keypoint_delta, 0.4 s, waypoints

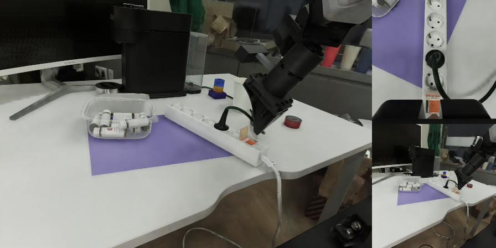R 190 229 484, -37 87 32, 69 2 72, 0. Camera 308, 4 43 90, 99 -10 0

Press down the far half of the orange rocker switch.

R488512509504500507505499507
